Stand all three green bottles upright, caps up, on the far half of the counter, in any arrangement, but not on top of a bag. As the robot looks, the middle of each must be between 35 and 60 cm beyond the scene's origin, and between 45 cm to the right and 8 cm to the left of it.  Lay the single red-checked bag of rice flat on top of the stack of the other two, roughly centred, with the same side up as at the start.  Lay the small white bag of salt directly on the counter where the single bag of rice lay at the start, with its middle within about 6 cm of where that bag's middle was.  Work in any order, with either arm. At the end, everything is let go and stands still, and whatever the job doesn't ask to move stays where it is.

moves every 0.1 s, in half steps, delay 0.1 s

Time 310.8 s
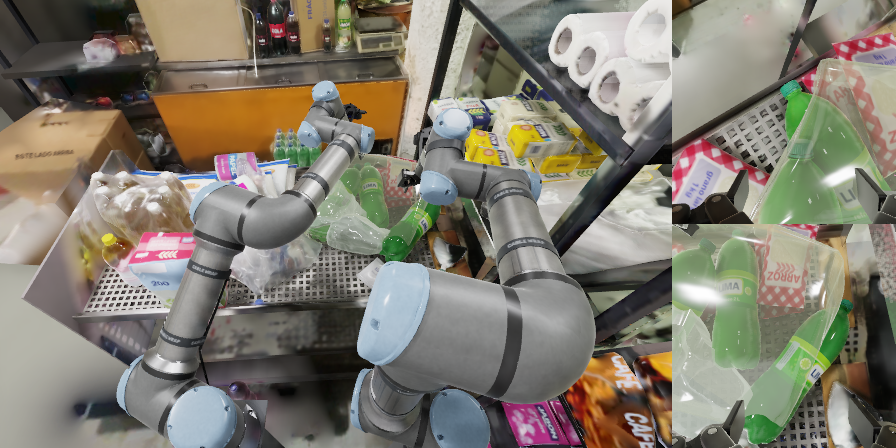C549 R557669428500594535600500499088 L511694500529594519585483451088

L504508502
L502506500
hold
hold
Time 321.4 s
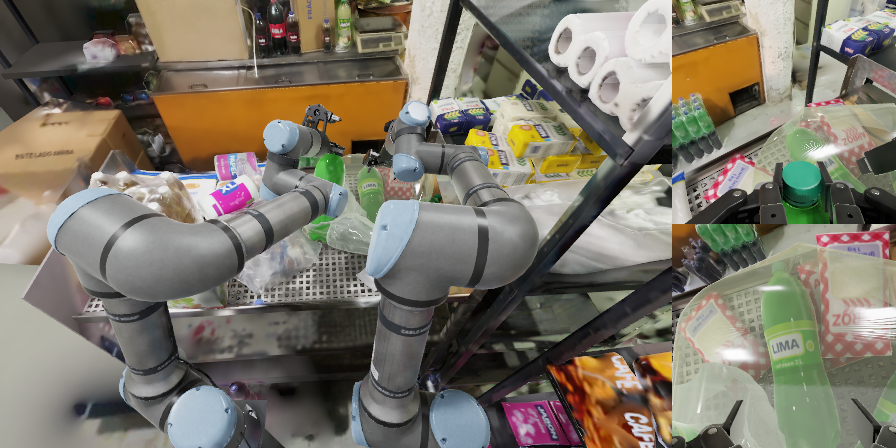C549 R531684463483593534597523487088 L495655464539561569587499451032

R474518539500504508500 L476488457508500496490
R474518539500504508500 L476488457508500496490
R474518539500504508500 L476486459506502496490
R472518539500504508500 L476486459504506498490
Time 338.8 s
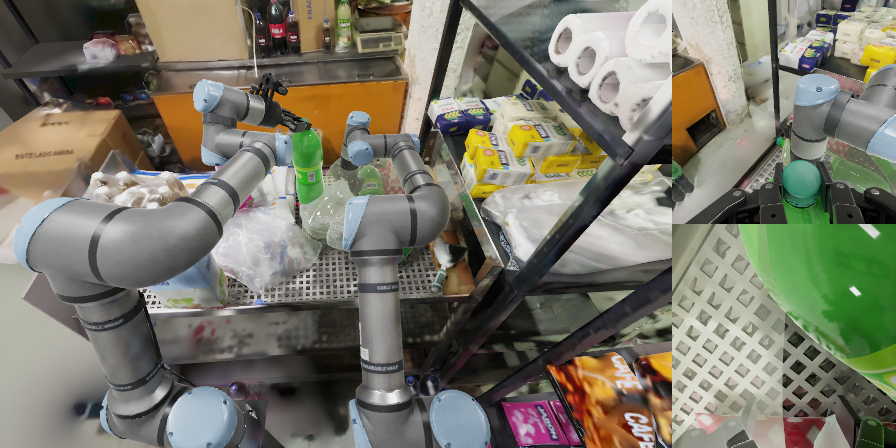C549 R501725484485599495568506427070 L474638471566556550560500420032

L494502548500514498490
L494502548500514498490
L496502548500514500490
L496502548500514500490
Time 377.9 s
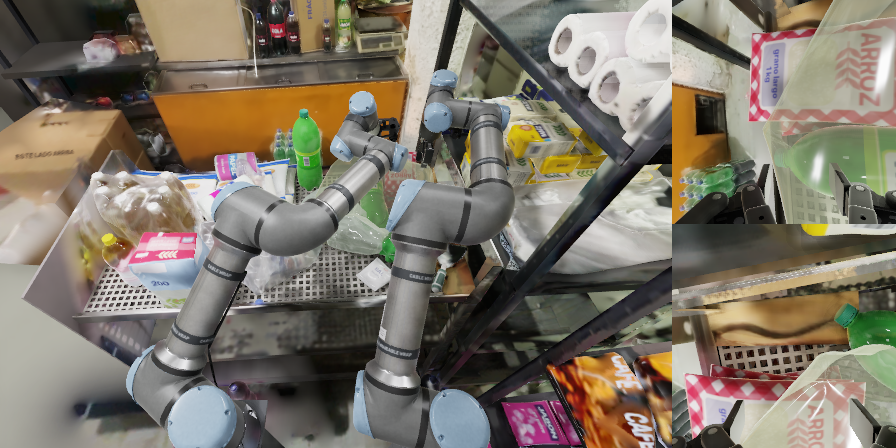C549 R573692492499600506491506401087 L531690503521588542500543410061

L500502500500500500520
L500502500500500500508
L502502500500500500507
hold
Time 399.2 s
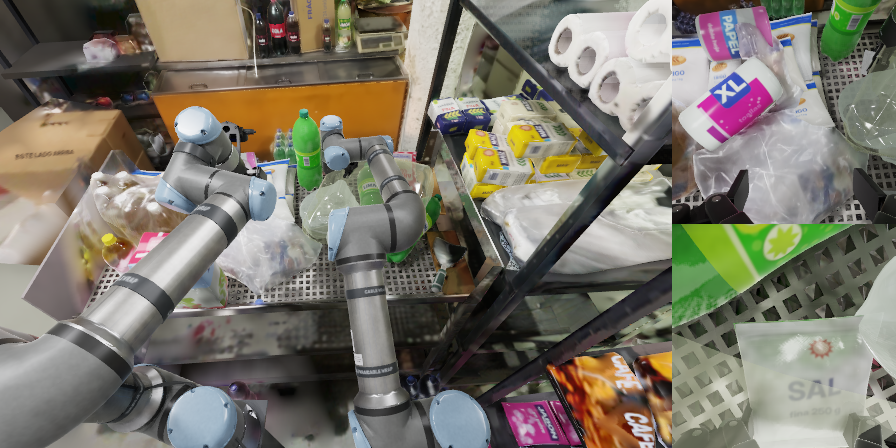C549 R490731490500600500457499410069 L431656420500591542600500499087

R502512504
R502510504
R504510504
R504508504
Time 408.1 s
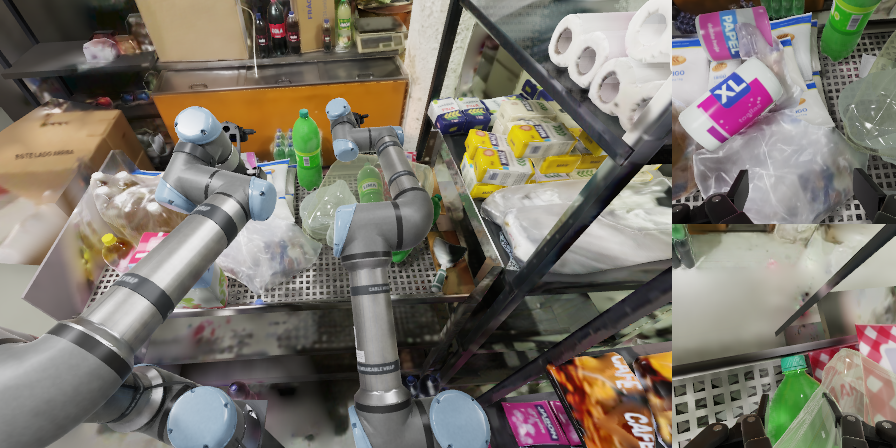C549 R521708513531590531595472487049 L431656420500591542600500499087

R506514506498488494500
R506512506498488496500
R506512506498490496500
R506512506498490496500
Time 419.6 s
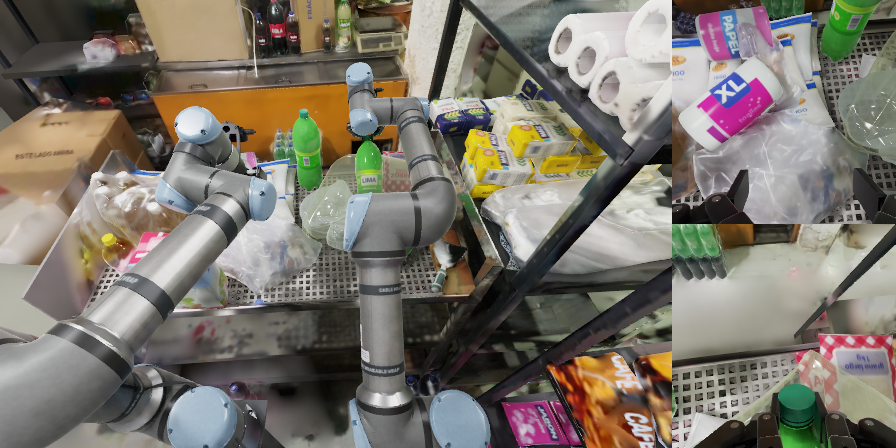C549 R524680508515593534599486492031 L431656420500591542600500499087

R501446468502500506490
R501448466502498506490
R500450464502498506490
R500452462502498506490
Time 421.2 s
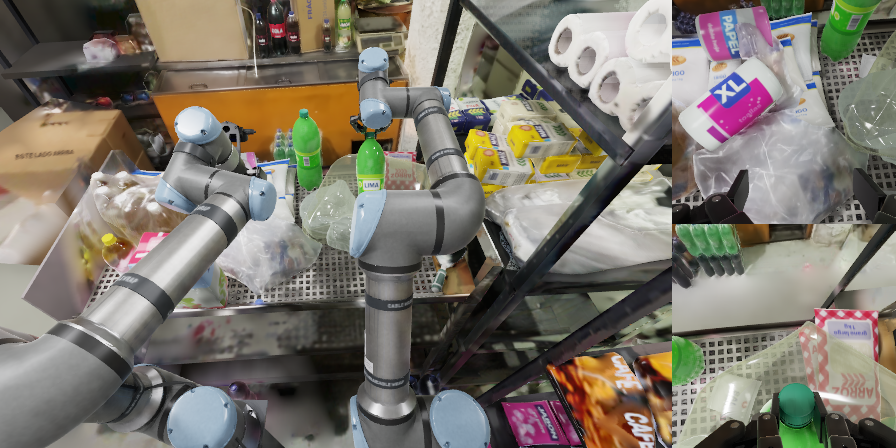C549 R524664490506594533600495496030 L431656420500591542600500499087

R500462456502496504490
R500466454
R500468454502496504490
R500470454502496504490
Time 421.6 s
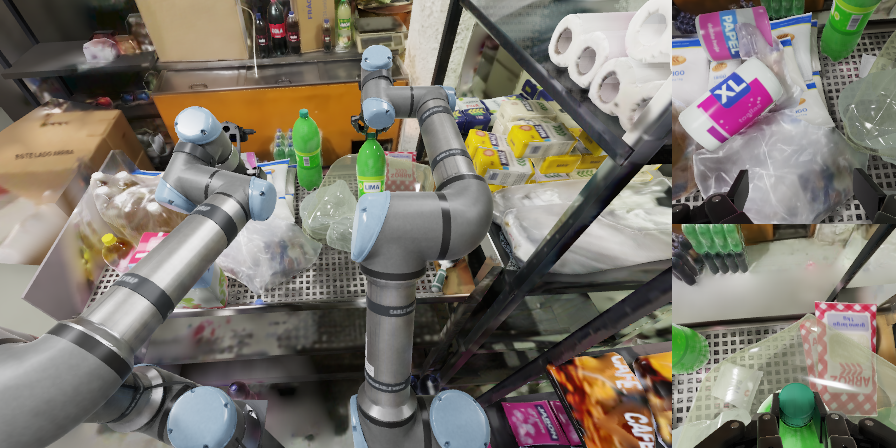C549 R524661485504594533600497497030 L431656420500591542600500499087

R500470452502496504490
R500472452
R500472452502496504490
R500474452
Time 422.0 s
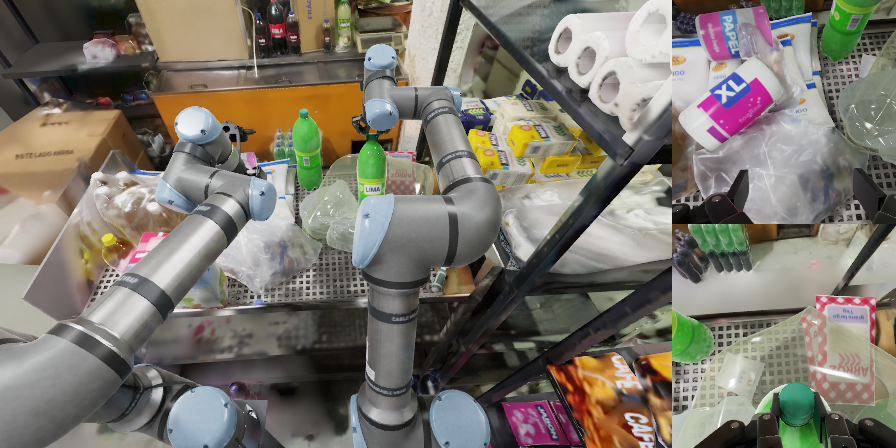C549 R524658480502594533600498499030 L431656420500591542600500499087

R502474452502496502490
R500474452
R500476454502496502490
R500476456
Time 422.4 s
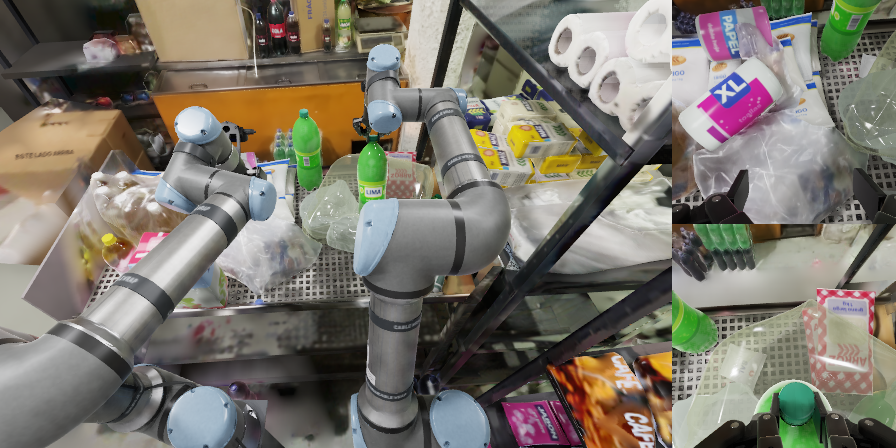C549 R524656474501594533600499500030 L431656420500591542600500499087

R500478460502496502490
R501480470
R501474472
R501468472
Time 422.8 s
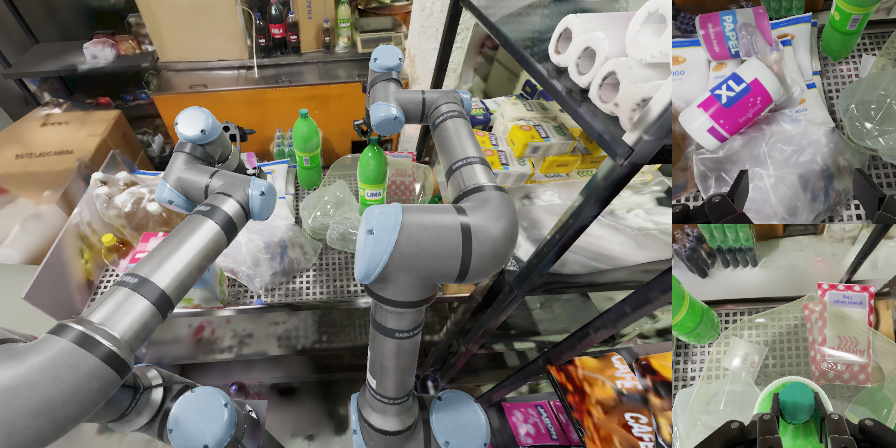C549 R524655470500594533600500501030 L431656420500591542600500499087

R501460470
R501454468
R501452466
R500452464
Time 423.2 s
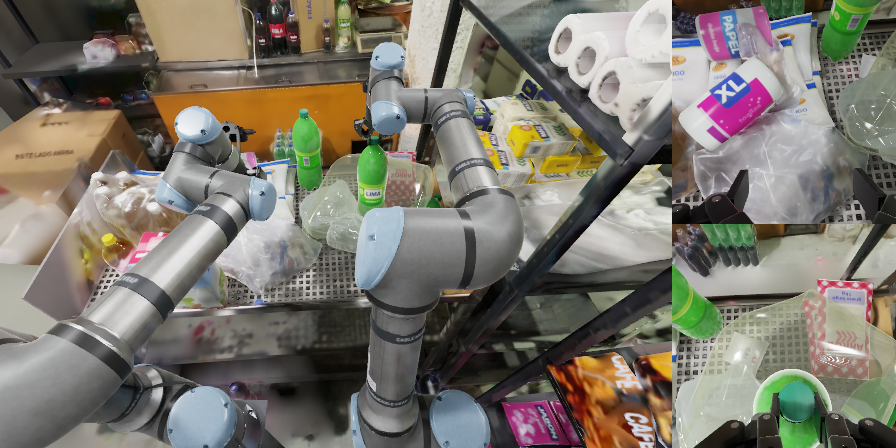C549 R525652466499594533600500502030 L431656420500591542600500499087

R501460472
R499466480
R499474488
R500480494
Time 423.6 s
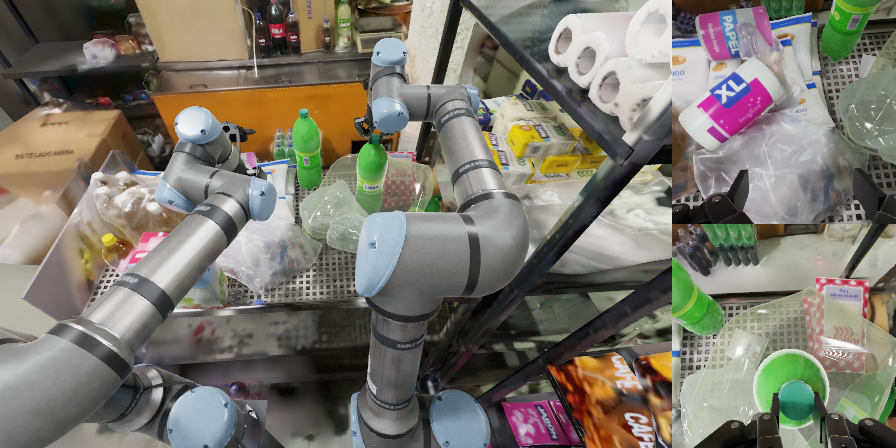C549 R525649463499594533600500502030 L431656420500591542600500499087

R500482496
R500484498
R500484498
R500488500
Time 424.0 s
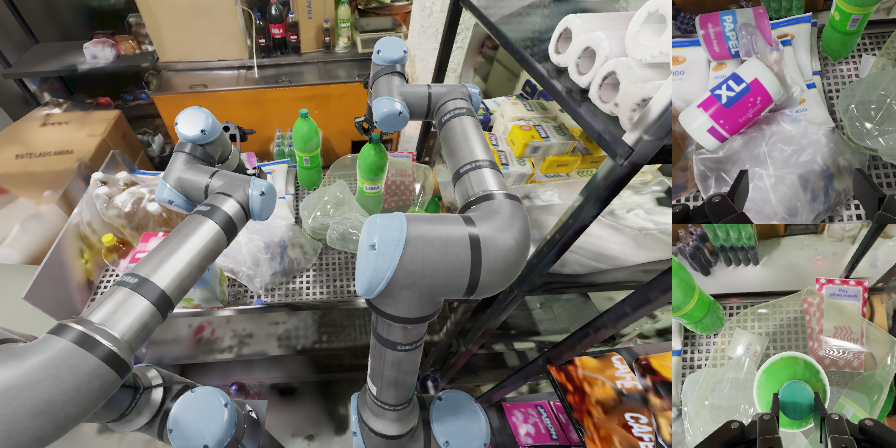C549 R525648462499594533600500502030 L431656420500591542600500499087

R500492500
hold
hold
hold
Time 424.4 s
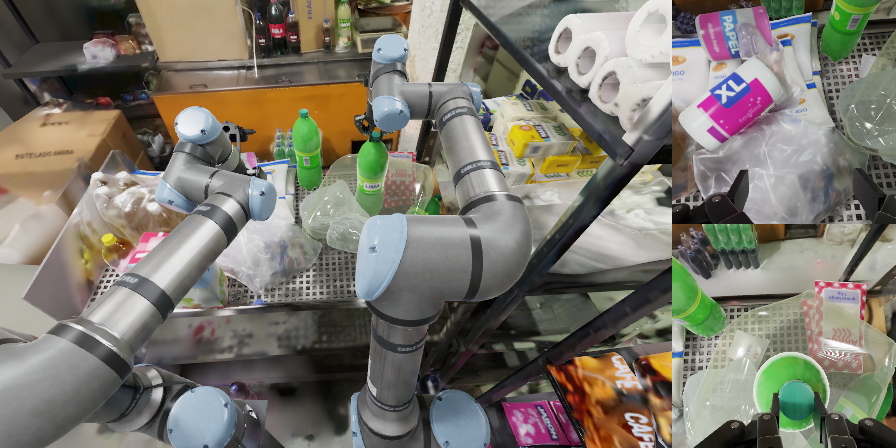C549 R525646462499594534600500502030 L431656420500591542600500499087

R500504500
R500504500
R500504500
R500504500
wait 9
R488498499
R476496495
R466494493
R456492492
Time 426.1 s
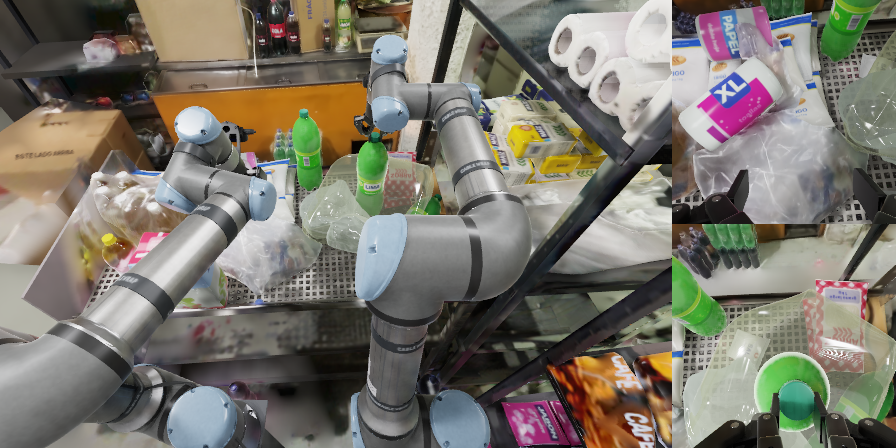C549 R524647462499594534600500502030 L431656420500591542600500499087

R454490492
R452488492
R452488490
R452488490500502500490
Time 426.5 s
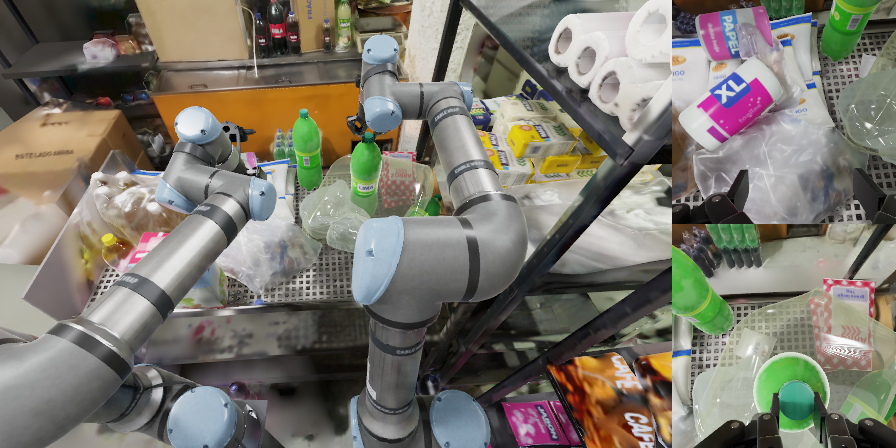C549 R518646461499594534600500502030 L431656420500591542600500499087

R450488490
R450490492
R450490492
R450490492
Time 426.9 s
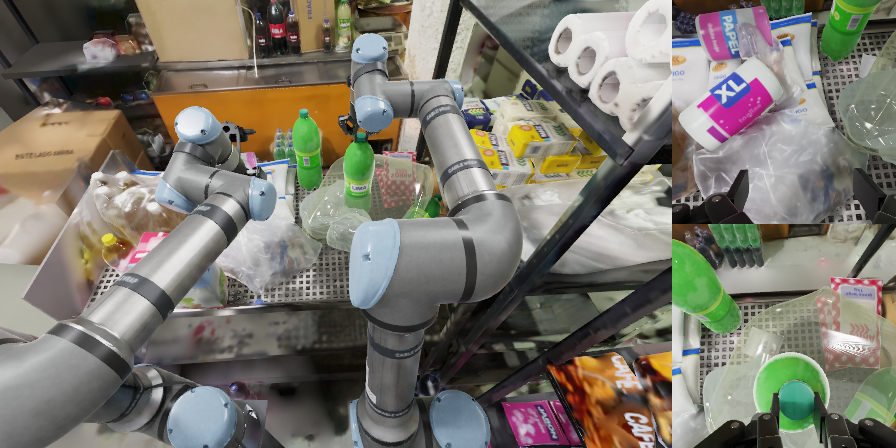C549 R513645460500594534600500501030 L431656420500591542600500499087

R450490492
R450490492500502500490
R450490492
R452490494
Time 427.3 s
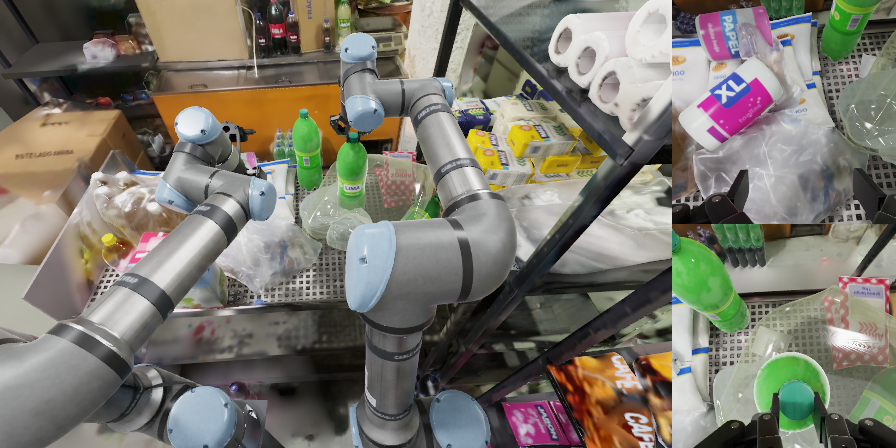C549 R507645459500594534600500501030 L431656420500591542600500499087

R452492496
R452494500
R450496502
R450498504
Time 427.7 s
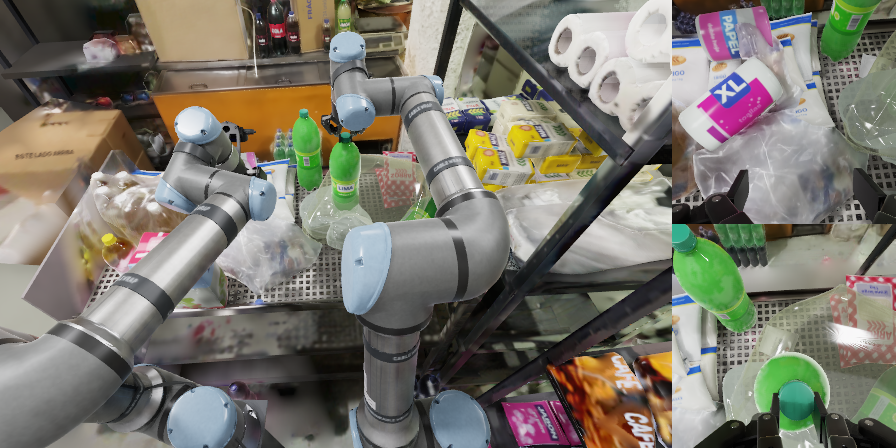C549 R501644458500594533600500500030 L431656420500591542600500499087

R450498504502502500490
R450498504
R454498504
R454500506
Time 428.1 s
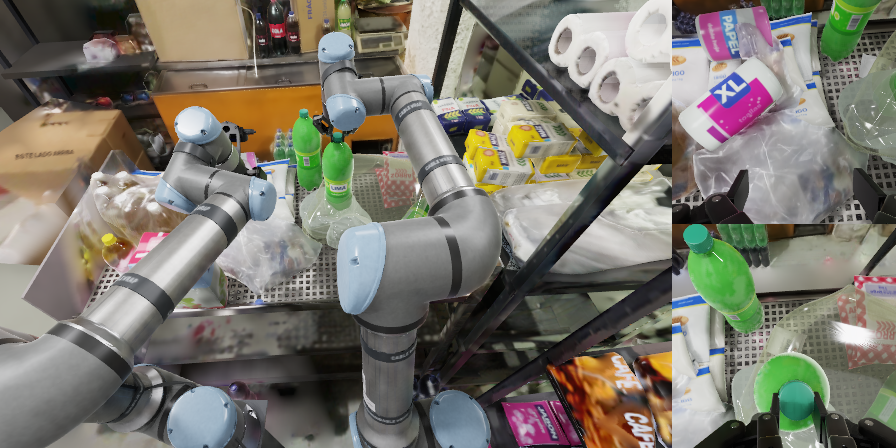C549 R495644459500594534600500500030 L431656420500591542600500499087

R454502508
R454504512
R452506512
R453506514
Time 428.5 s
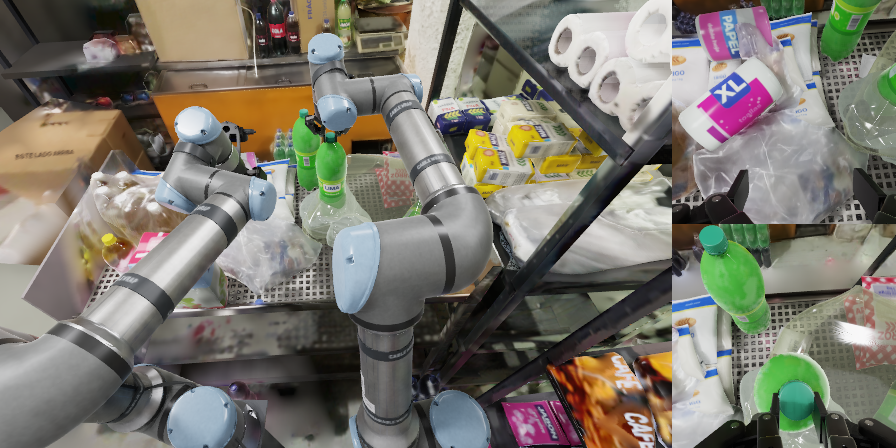C549 R490645460500594534600500499030 L431656420500591542600500499087

R453506514
R455506514
R459506514
R464504512
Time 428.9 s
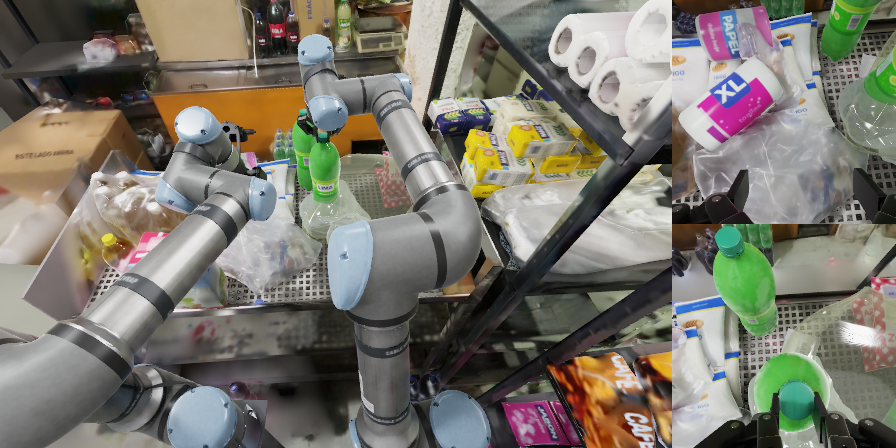C549 R485646461500594534600500499030 L431656420500591542600500499087

R466504511
R470506509
R472506509
R474506509
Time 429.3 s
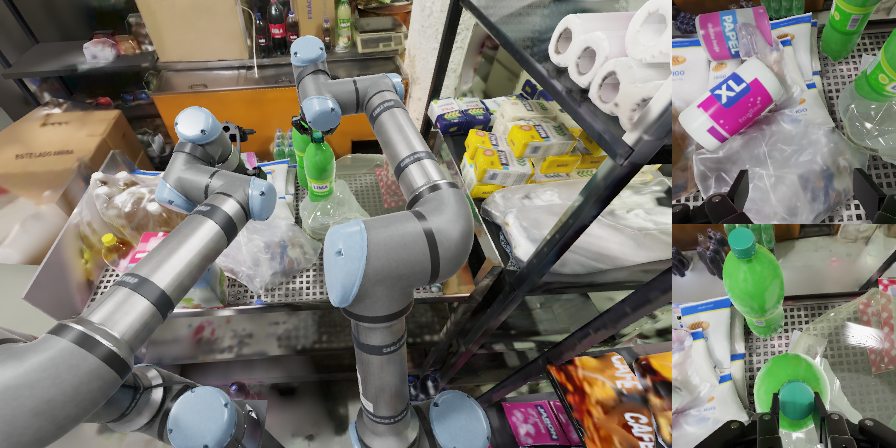C549 R481647463500594534600500499030 L431656420500591542600500499087

R476506507
R478504507
R484502505
R488504505
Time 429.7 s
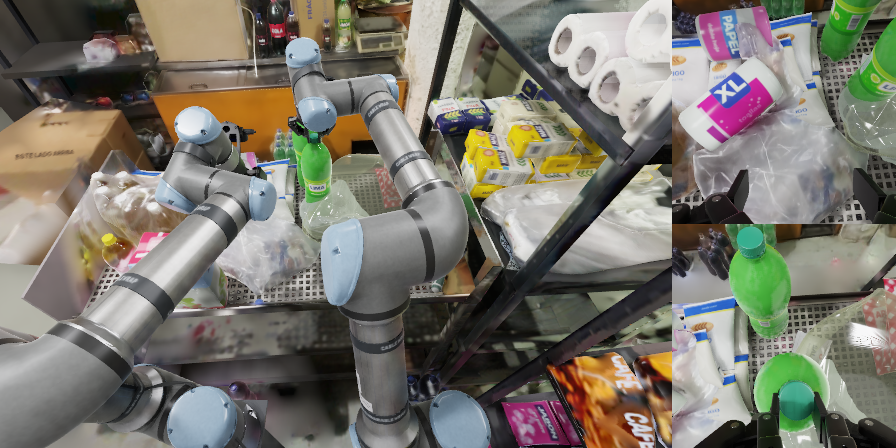C549 R478648463500594534600500499030 L431656420500591542600500499087

R492506502
R494508502
R494508502
R494508502
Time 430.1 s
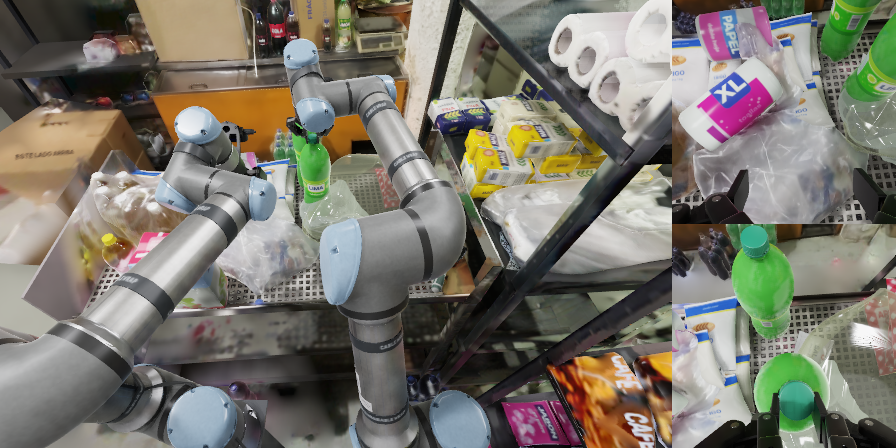C549 R477649464500594534600500499030 L431656420500591542600500499087

R494510502
R494508502
R496508500
R496508500
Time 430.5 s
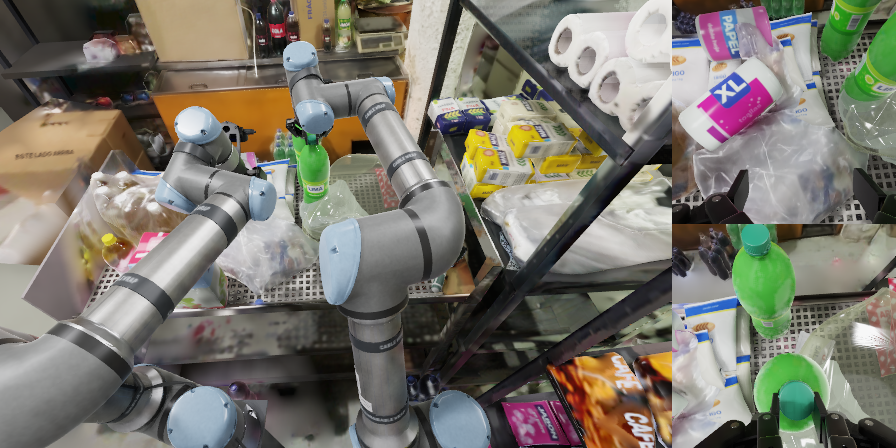C549 R476650464500594534600500499030 L431656420500591542600500499087

R496508500
R496506500
R496506500
R498506500
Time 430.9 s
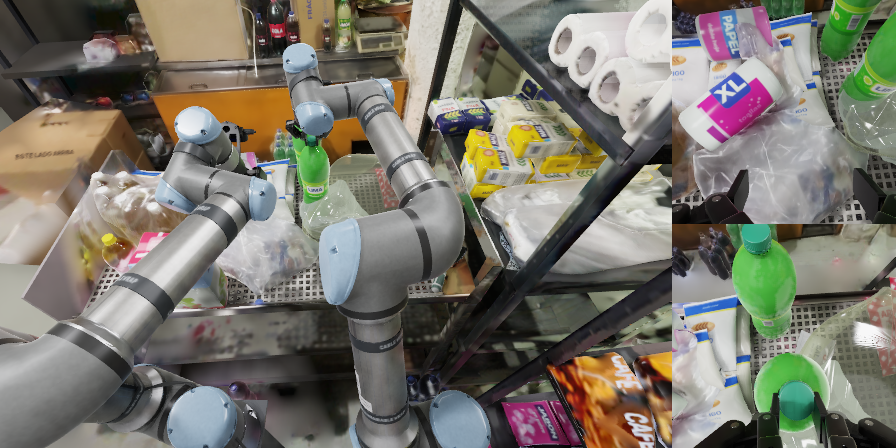C549 R476651464500594534600500499030 L431656420500591542600500499087

R498506500
R498506500
R498506500
R498506500
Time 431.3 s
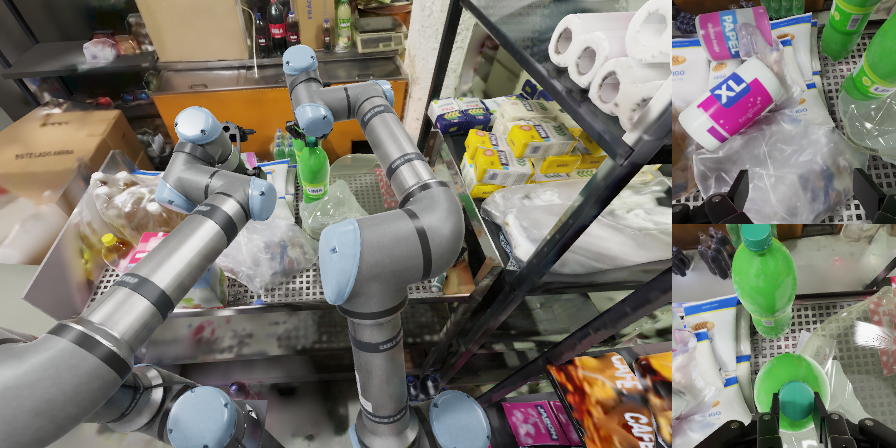C549 R476652464500594534600500499030 L431656420500591542600500499087

R498506500
R498506498
R498506498
R498506496
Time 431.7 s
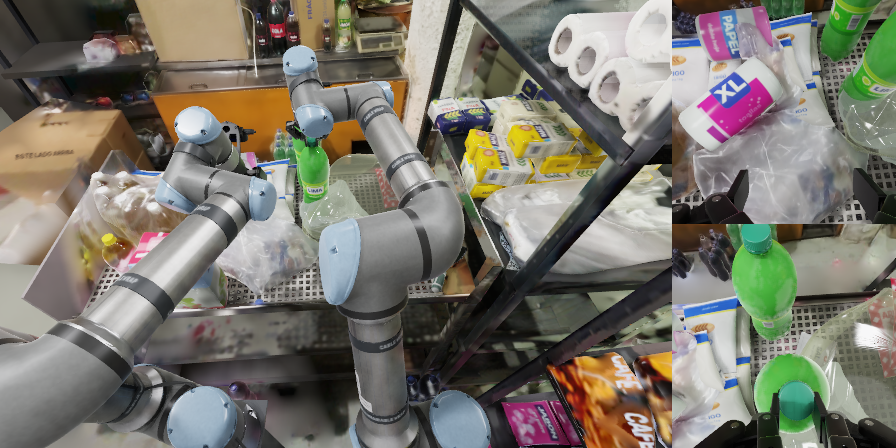C549 R476652465500594535600500499030 L431656420500591542600500499087

R498506496
R498506496
R500504498
R500504498
R500504498
R500504498
R500504498
R500504498
R500504498
R500504498
R500504498498500500530
R500504498498500500530
R500504500498500500530
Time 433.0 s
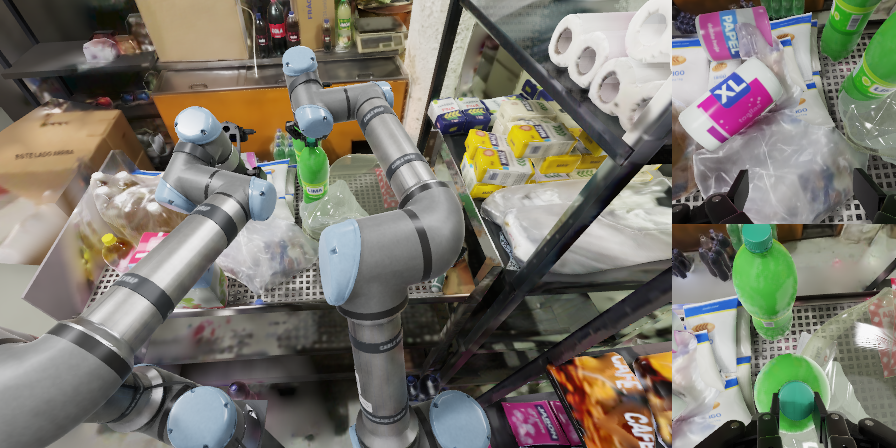C549 R476652464500594535600500499030 L431656420500591542600500499087

R500504500498500500530
R500504502500500500525
R500502502500500500510
hold
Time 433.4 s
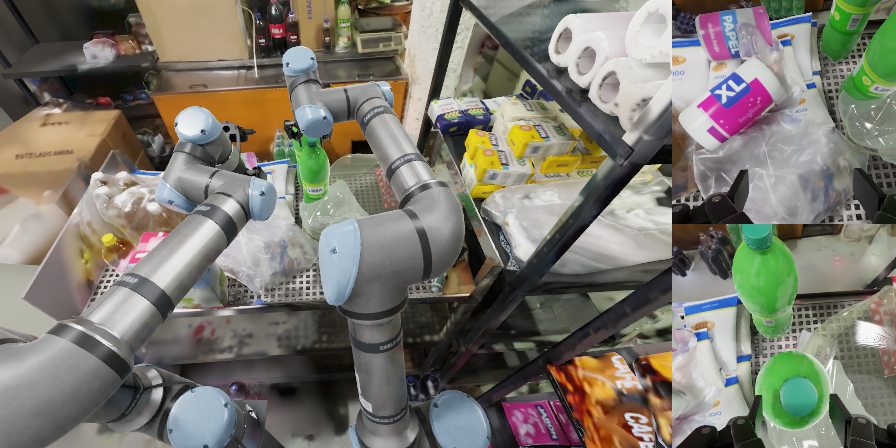C549 R476653464500594534600500499060 L431656420500591542600500499087

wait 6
R502488498
R504478494
R504466492
R505458488
R505450488
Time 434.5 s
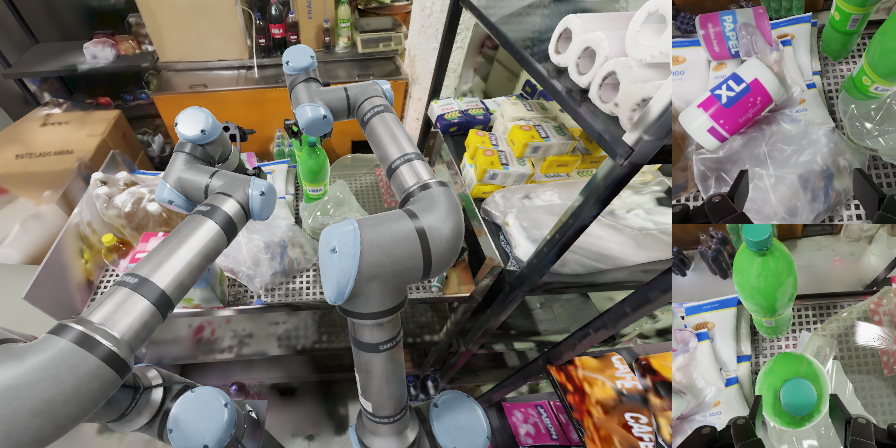C549 R476651464500594534600500499060 L431656420500591542600500499087

R503456488
R509458488
R515460487
R521458487
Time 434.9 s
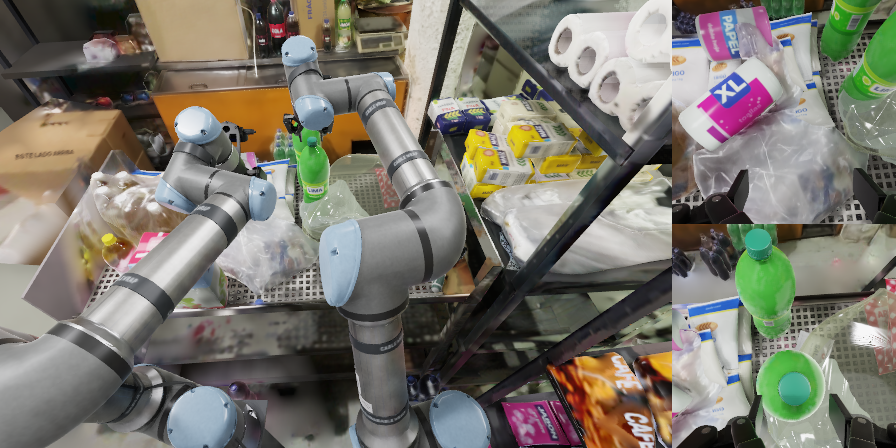C549 R476647463500594534600500499060 L431656420500591542600500499087

R525458487
R527456485
R527456485
R527454485
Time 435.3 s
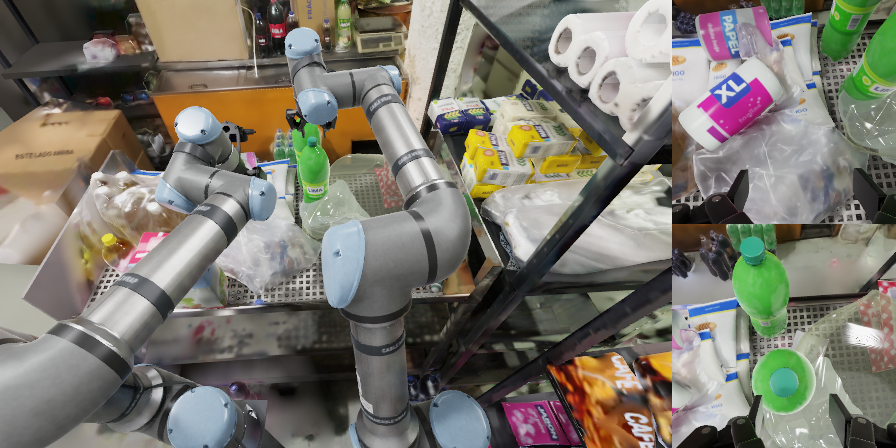C549 R479642461500594534600500499060 L431656420500591542600500499087

R527456485
R521462487
R518470489
R512480493
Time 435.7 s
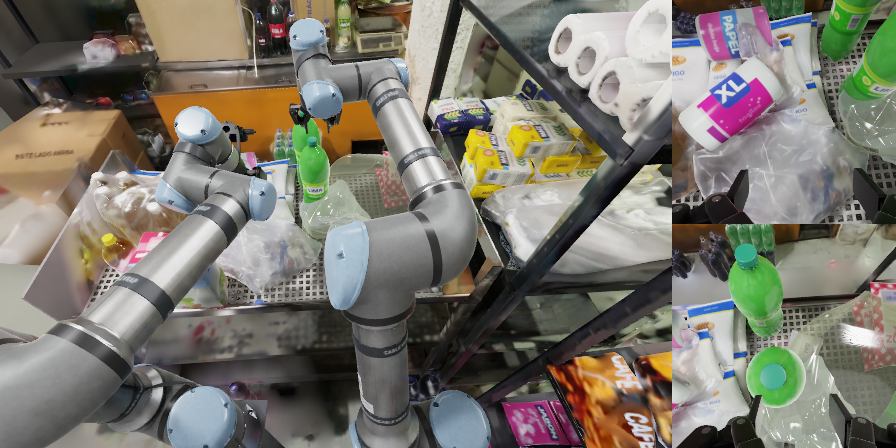C549 R482638460500594534600500499060 L431656420500591542600500499087

R508486496
R504490496
R502492498
R502494498
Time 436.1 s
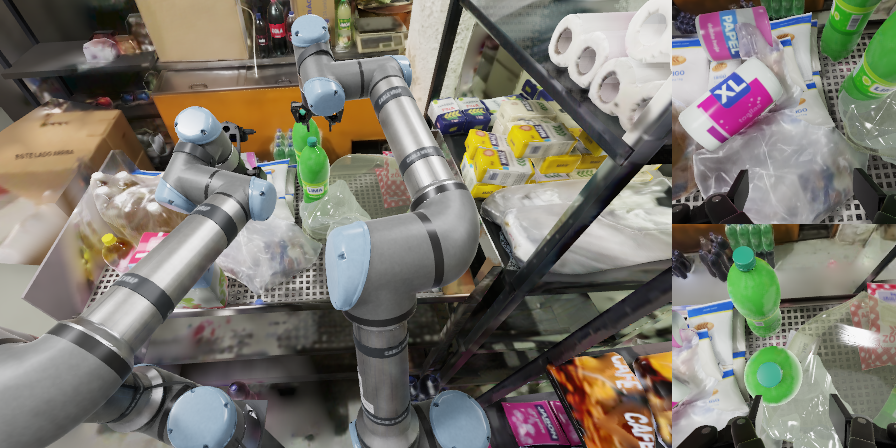C549 R483636459500594534600500499060 L431656420500591542600500499087

R502496498
R502496498
hold
hold
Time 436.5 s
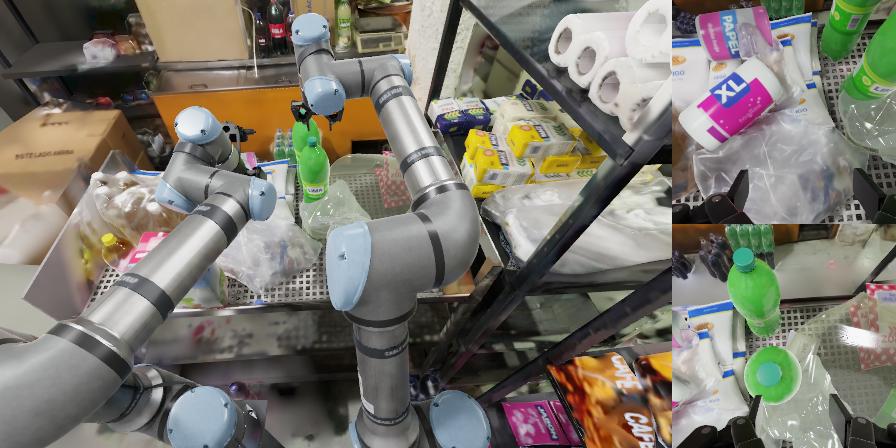C549 R483635459500594534600500499060 L431656420500591542600500499087

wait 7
R525520515498506500500
R598570546496520498500
R708644581492542496500
R695636576492540496500
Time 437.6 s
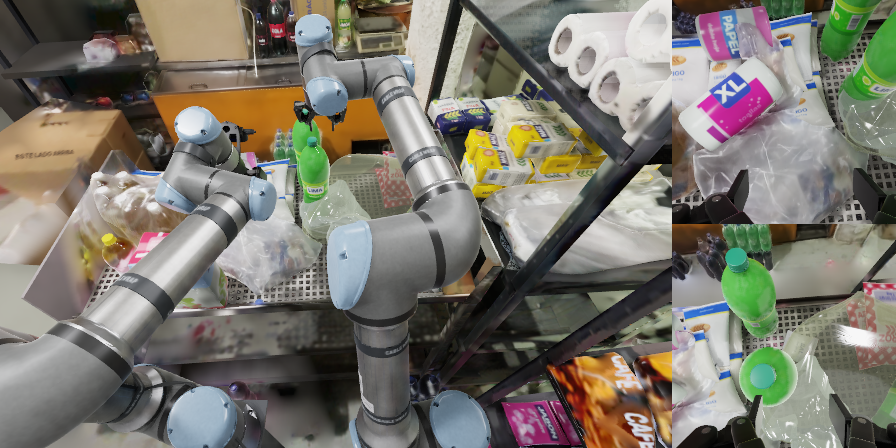C549 R487638461501594534600500496060 L431656420500591542600500499087

R792698581490556496500
R731656556492544498500
R676618538494534498500
R749664525492548498500
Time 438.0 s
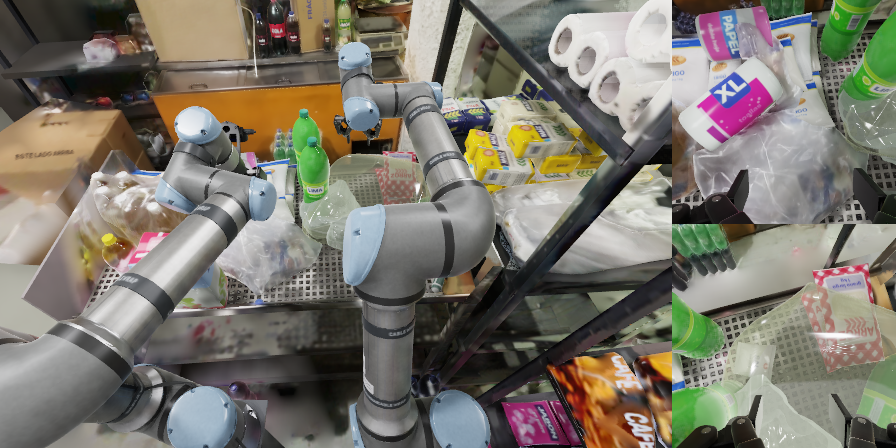C549 R516657471509595529597498477060 L431656420500591542600500499087

R697630513494538498500
R792690493490556498500
R732652488492544498500
R676616486494532498500
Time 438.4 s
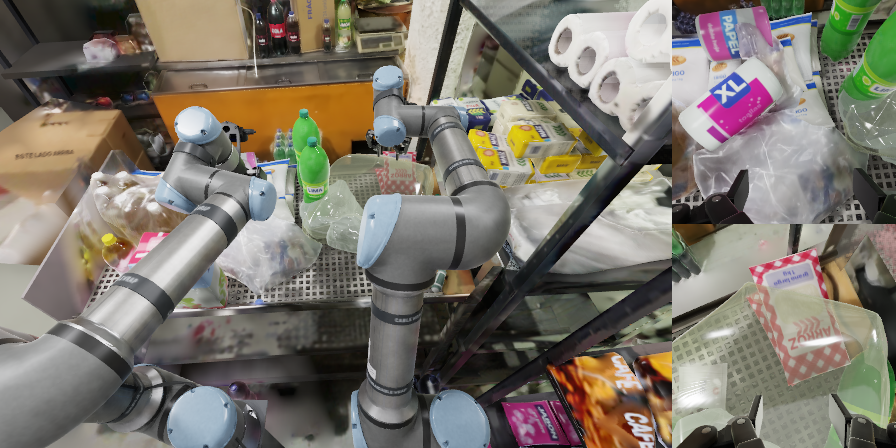C549 R543675473514596524592497460060 L431656420500591542600500499087

R712642461492540498500
R734656440492546498500
R698632445492540498500
R672616444494534498500
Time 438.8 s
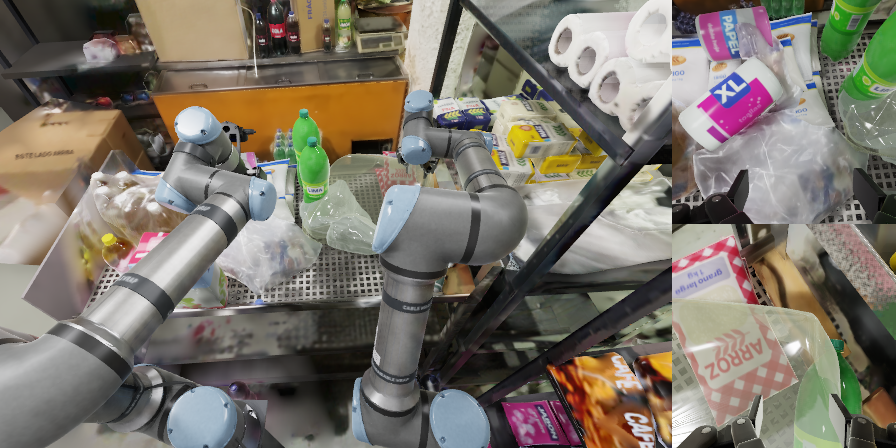C549 R569691469518597519584495446060 L431656420500591542600500499087

R610576461496522500500
R567548475498514500500
R535526486498508500500
R518514493
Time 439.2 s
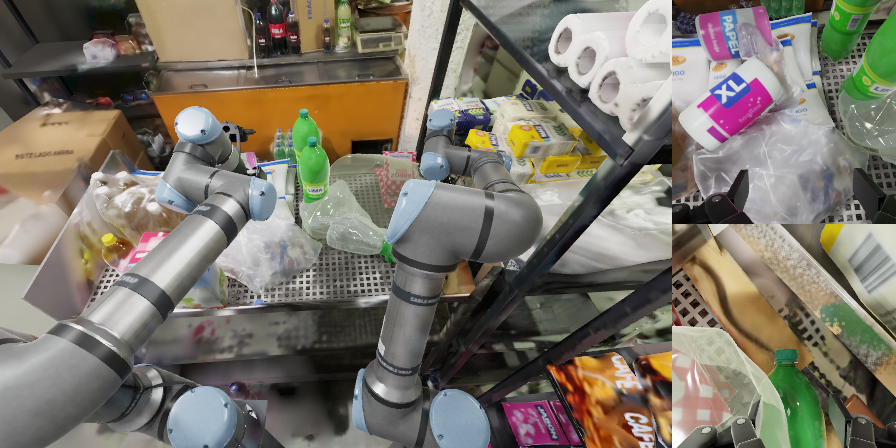C549 R585702464520597515577493437060 L431656420500591542600500499087

R508508498
R504506498
R502504500
hold
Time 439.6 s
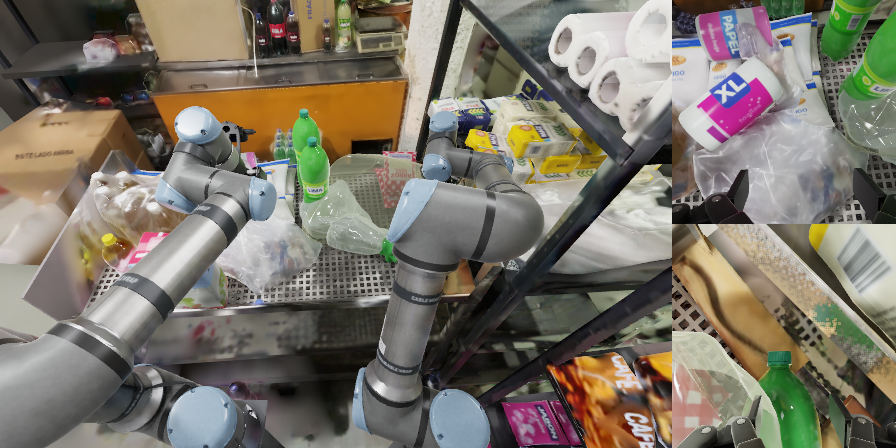C549 R586703463521597514576493436060 L431656420500591542600500499087

hold
hold
hold
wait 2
R500508508502500500489
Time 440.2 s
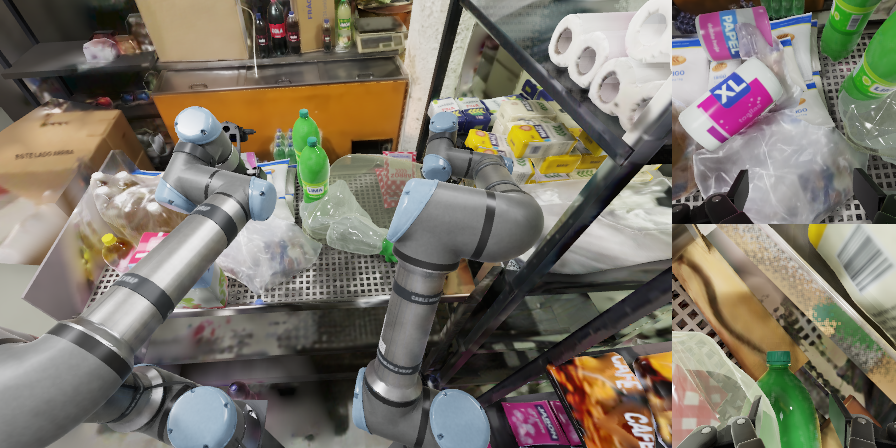C549 R586704463521597513576493435060 L431656420500591542600500499087

R503518514502500500489
R505528520500498500489
R507534524
R507538524
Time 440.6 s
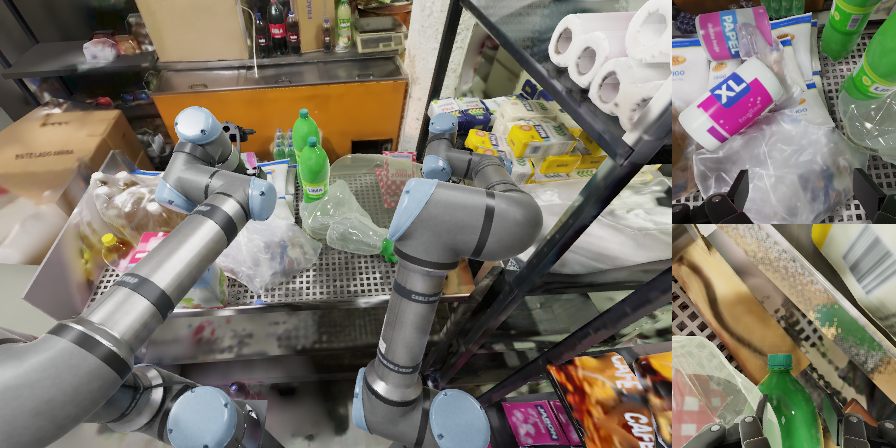C549 R587705464521597514576493436050 L431656420500591542600500499087

R509540526
R509542526
R509540526
R507532520
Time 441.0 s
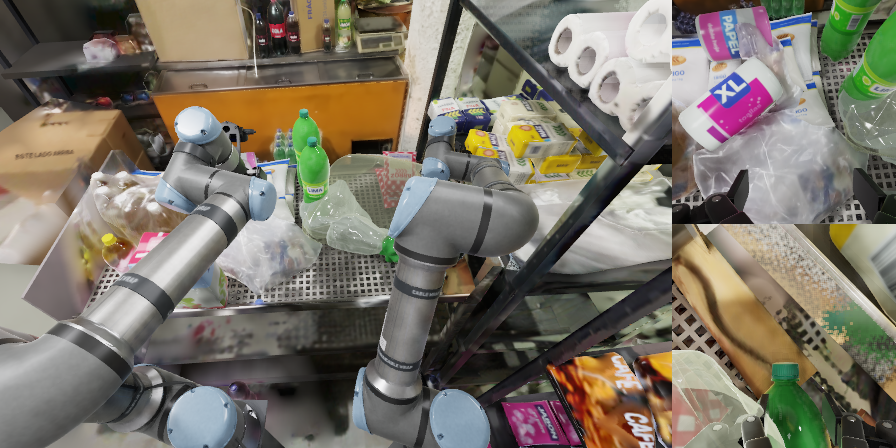C549 R588710467521597514577493436049 L431656420500591542600500499087

R507530518
R507528514
R509528514
R509528514
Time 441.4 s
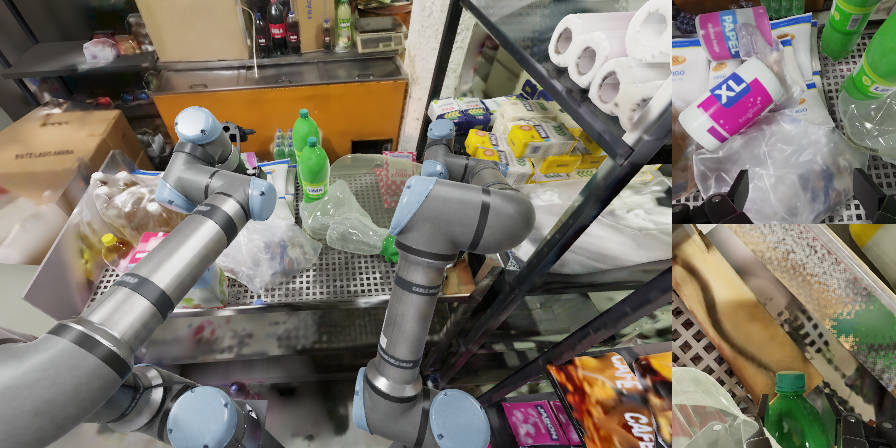C549 R588714470521597513577493436049 L431656420500591542600500499087

R509528512
R507526512
R506524510
R504518508
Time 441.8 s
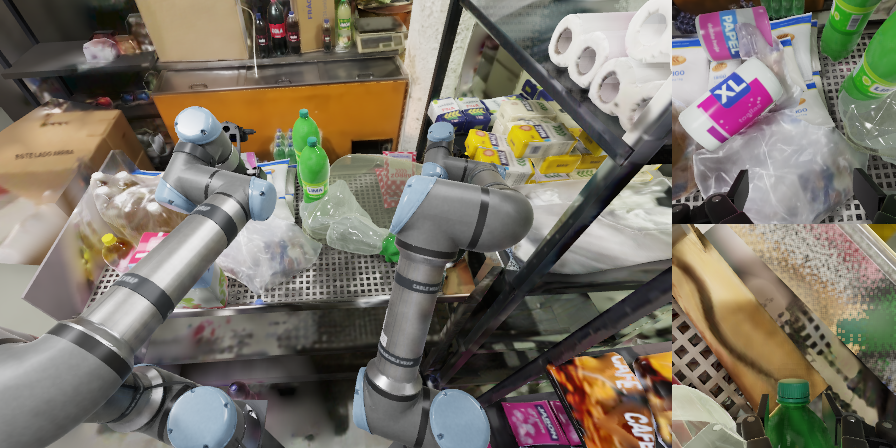C549 R589717471521597513577493436049 L431656420500591542600500499087

R504516506
R504516504
R504516504
R504514502
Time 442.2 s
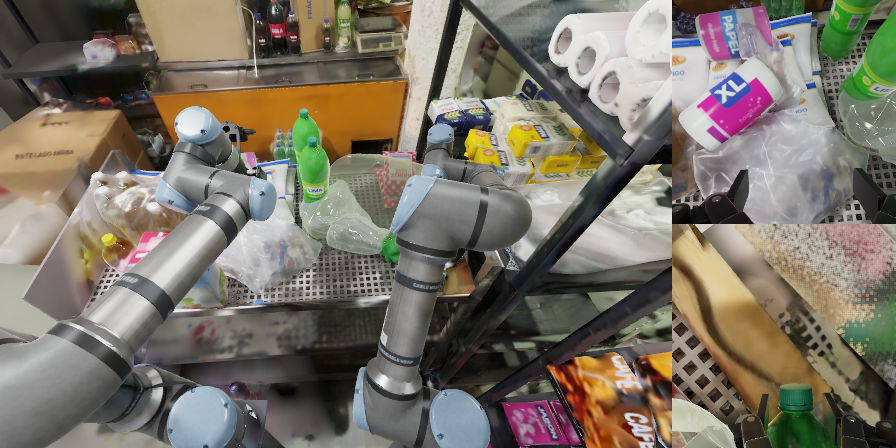C549 R589719472521597514577493436049 L431656420500591542600500499087

R504514502
R504514502
R504514502
R504512500
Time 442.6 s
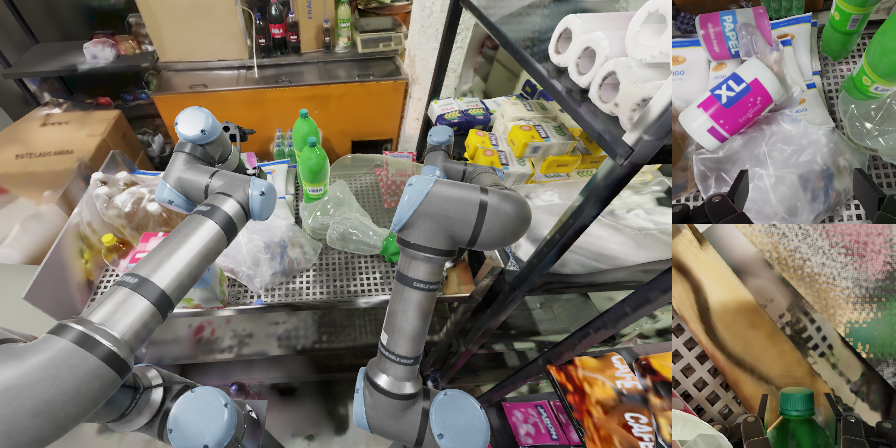C549 R590720472521597514577493436049 L431656420500591542600500499087

R504512500
R502510500
R502512500
R502512500
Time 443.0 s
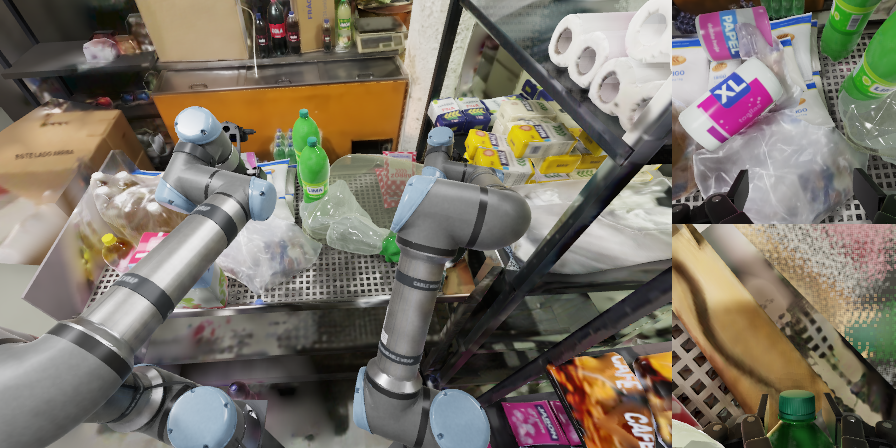C549 R590722472521597514577493436049 L431656420500591542600500499087

R502510500
R502510500
R502510500
R502510500
